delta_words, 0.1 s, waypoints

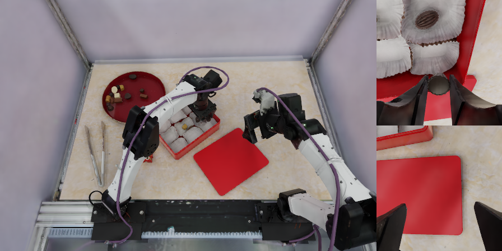R 216 792 422, -46 71 54, 84 14 53, 88. L 49 876 527, 5 97 24, 77 -19 61, 28. Camera 959, -3 87 49, 100 3 0

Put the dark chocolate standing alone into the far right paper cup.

R near 1 tipaway 0 open 1 L right 6 down 18 away 6 tipaway 1 close 11
